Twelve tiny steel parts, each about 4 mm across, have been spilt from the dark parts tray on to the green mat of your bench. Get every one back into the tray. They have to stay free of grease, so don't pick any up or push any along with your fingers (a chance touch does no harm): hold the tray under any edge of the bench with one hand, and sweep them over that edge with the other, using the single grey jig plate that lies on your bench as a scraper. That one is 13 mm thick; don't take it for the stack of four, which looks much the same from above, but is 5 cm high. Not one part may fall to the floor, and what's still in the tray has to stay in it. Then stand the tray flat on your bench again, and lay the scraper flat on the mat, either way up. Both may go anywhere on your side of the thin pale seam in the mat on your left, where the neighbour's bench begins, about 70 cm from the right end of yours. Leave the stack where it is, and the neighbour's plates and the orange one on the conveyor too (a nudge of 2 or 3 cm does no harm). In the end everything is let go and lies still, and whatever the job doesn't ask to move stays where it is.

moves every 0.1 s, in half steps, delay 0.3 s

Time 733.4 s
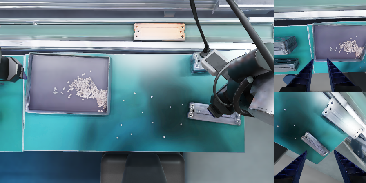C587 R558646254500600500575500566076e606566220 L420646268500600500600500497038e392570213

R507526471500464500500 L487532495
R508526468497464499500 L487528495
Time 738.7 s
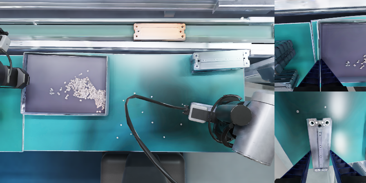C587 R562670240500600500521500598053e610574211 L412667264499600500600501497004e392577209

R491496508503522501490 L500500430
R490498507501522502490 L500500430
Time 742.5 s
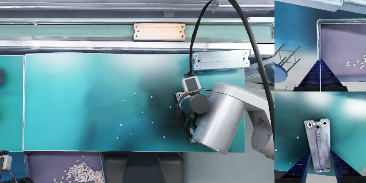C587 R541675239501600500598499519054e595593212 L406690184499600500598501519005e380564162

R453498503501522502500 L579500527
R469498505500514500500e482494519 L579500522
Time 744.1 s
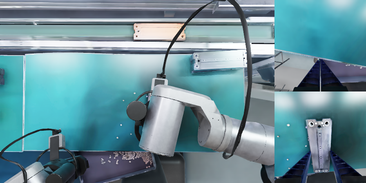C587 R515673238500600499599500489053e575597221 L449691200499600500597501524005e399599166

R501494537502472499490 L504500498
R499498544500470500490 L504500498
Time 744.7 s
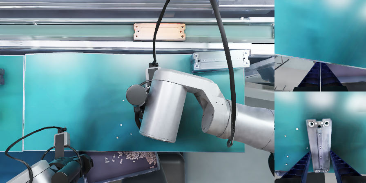C587 R515670247500600500599500516053e573590228 L451691201500600500598500522005e400600168

R499498548502466499490
R500496546502468499490
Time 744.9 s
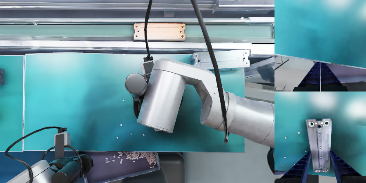C587 R516670250500600500597500526053e572588230 L451691201500600500598500522005e400600168

R498496546501468502490
R500500539500474500490
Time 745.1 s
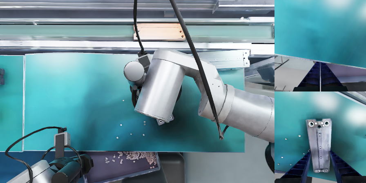C587 R515670255500600500592500538053e570586232 L451691201500600500598500522005e400600168

R501502532502480499490
R498514520500488500507
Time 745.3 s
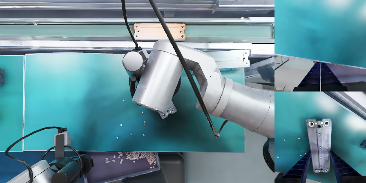C587 R515670259500600500587500550053e568585233 L451691201500600500598500522005e400600168

R498524512500494500500
R499522503500498500514
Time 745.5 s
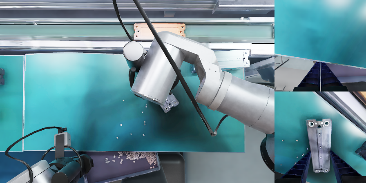C587 R516670263500600500582500557053e566584234 L451691201500600500598500522005e400600168

R500514500
R496506495500494500495
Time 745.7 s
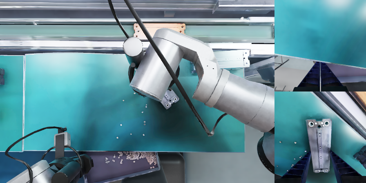C587 R515672265500600500580500561053e565584234 L451691201500600500598500522005e400600168

R490502491500490500488
R482500484500482500492
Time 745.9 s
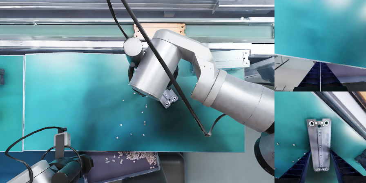C587 R515674265500600500579500561061e564584234 L451691201500600500598500522005e400600168

R476500480500478500500
R472498475501476502500
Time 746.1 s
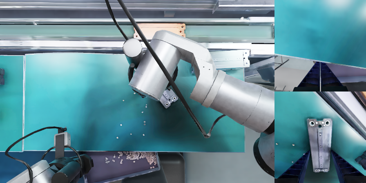C587 R515675265501600500578500563057e563585234 L451691201500600500598500522005e400600168

R471496473501478502500
R464498463500474500500
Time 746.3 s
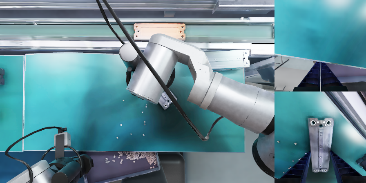C587 R513675262501600500572499569053e563585234 L451691201500600500598500522005e400600168

R460498454500470500500
R457498447498466501500
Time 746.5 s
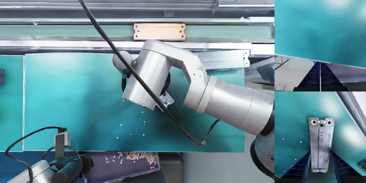C587 R510675260500600501566500575053e561585234 L451691201500600500598500522005e400600168

R461498445498466501500
R468498446500468500500
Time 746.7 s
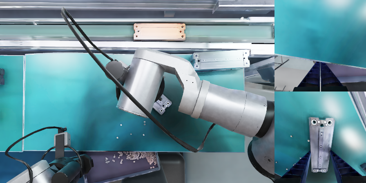C587 R507675256500600501558499581053e560586234 L451691201500600500598500522005e400600168

R476498454500474500500
R481498460500478500500
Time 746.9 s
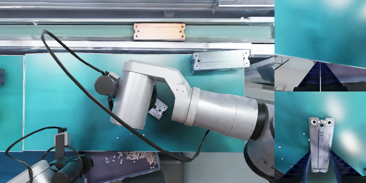C587 R504675252500600500551500586053e558586233 L451691201500600500598500522005e400600168

R488496477500488500500
R492496482500490500500
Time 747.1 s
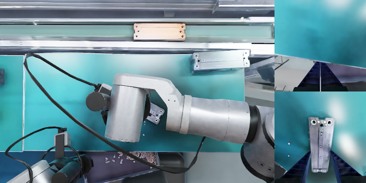C587 R501675246500600500541500591053e557587233 L451691201500600500598500522005e400600168

R492498482501490502500
R490498478501488502500
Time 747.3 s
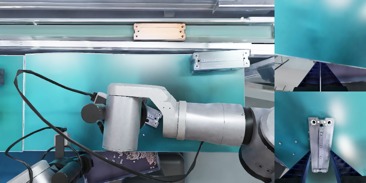C587 R499675243500600500535500594053e556587233 L451691201500600500598500522005e400600168

R492498482500490500500
R493500483500492500500
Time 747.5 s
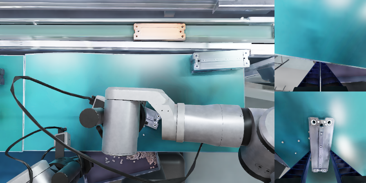C587 R499675242500600500533500595053e556587233 L451691201500600500598500522005e400600168

R494500485498494501500
R495498485498494501500
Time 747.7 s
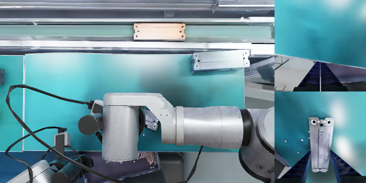C587 R498675240500600501528499596053e556587233 L451691201500600500598500522005e400600168

R495498483500492500500
R494500485500494500500
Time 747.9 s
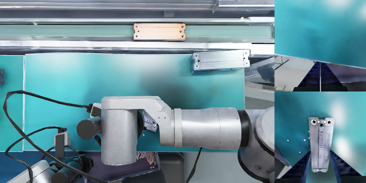C587 R498675239500600501527499596053e555587233 L451691201500600500598500522005e400600168

R497500493
hold
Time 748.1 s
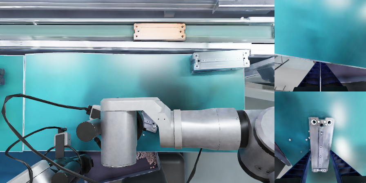C587 R497675238500600501525499597053e555588233 L451691201500600500598500522005e400600168

hold
hold
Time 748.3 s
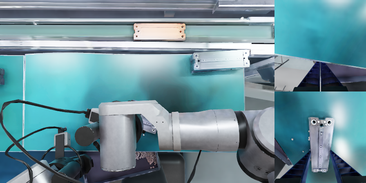C587 R497675237500600501523499597053e555588232 L451691201500600500598500522005e400600168

R495498485500492500500
R493498475500486500500
R492500473498486501500
R495500478500490500500
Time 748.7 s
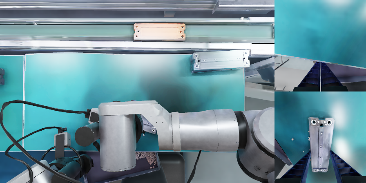C587 R497675236500600501522499598053e555588232 L451691201500600500598500522005e400600168

R497500484500492500500
R497500484500492500500
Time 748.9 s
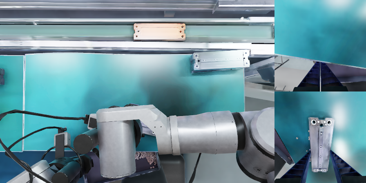C587 R496675233500600500516500599053e554588232 L451691201500600500598500522005e400600168

R496500486
R496500486500494500500
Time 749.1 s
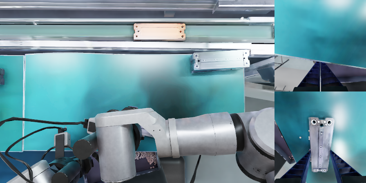C587 R496675231500600501514499599053e554588232 L451691201500600500598500522005e400600168

R498500486498492501500
R498500486498494501500
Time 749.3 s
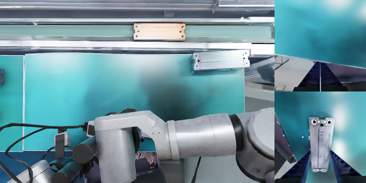C587 R496675231500600501512499599053e554588232 L451691201500600500598500522005e400600168

R498500490
R500500496
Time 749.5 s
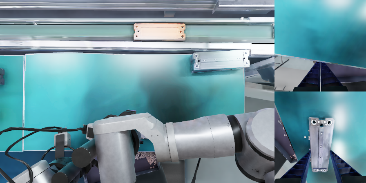C587 R495675229500600501510499599053e553588232 L451691201500600500598500522005e400600168

hold
hold
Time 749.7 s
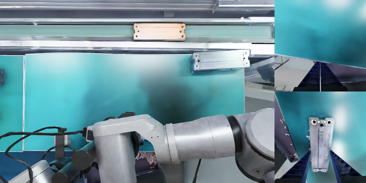C587 R495675228500600500508500600053e554588232 L451691201500600500598500522005e400600168

hold
hold
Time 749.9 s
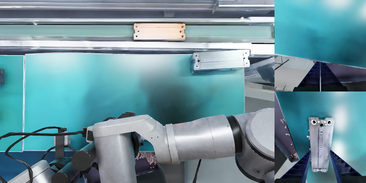C587 R495675228500600500508500600053e554588232 L451691201500600500598500522005e400600168

R499500487500492500500
R499500478500486500500
R498500470500484500500
R498500470500484500500
R497500462500488500500
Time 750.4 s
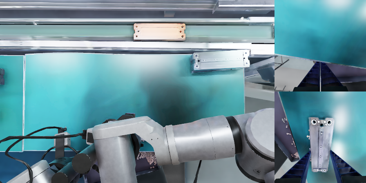C587 R495675227500600500505500600053e553589232 L451691201500600500598500522005e400600168

R499500457500494500500
R499500457
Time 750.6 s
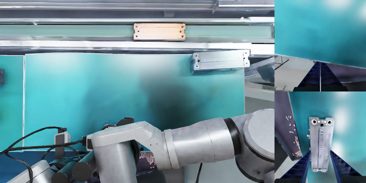C587 R495675224500600500500500600053e553589232 L451691201500600500598500522005e400600168

R497500464
R498500481500498500460
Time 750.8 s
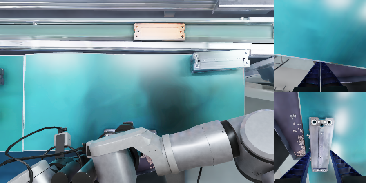C587 R495675220500600500496500600053e552589231 L451691201500600500598500522005e400600168

R499500492500498500460
R500500500502500499460
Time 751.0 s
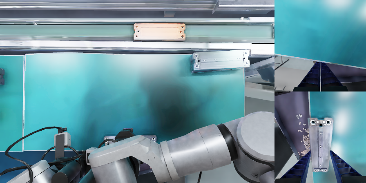C587 R495675215500600500496500600053e552591230 L451691201500600500598500522005e400600168

R500500500502500499460
R500500500500500500460
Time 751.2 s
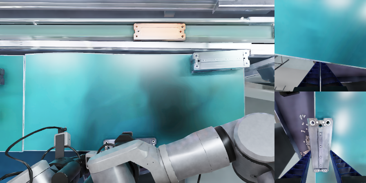C587 R495675214500600500495500600053e551591230 L451691201500600500598500522005e400600168

R500490511 L480500494500496500496
R501480522 L461500486500492500496
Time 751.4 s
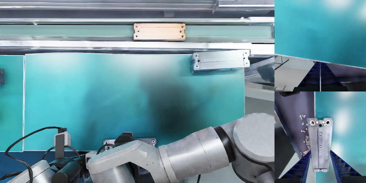C587 R495675214500600500495500600053e551591230 L451691201500600500598500522005e400600168

R501480541 L441500480499488503496
R504486549 L436500478500488500496
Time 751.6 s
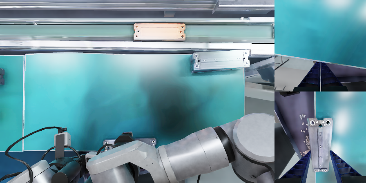C587 R495675214500600500495500600053e551591230 L451691200501600500598499522005e400600167

R506492550 L437500480500490500496
R518494547 L435500480498492501496
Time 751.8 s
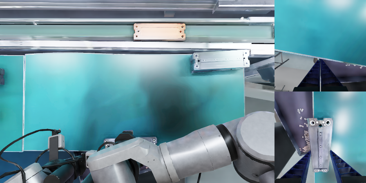C587 R495672217500600499494501600053e552589231 L445691198500600500597500526005e396595164

R533494545 L433500481
R539494544 L423500479
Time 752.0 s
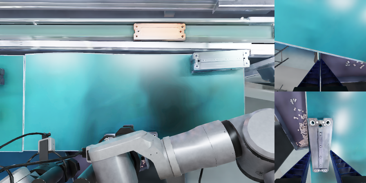C587 R496672220500600499495501600053e554588232 L440691197500600500596500529005e393591163

R521494528 L452500486e487468484
R517496523 L452500486e489470485
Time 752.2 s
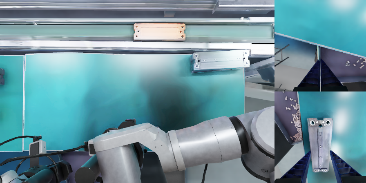C587 R500672226500600500495500600053e557586233 L432691194501600500595499531005e389585161

R519496522 L443500484
R526498530 L422502477
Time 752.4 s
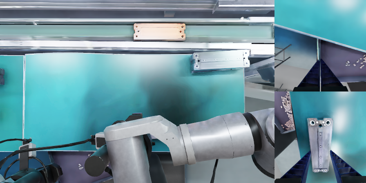C587 R502671228501600500495500600053e560586234 L427691193500600500595500531005e387581160

R512496519 L452502486
R505506511 L454500485
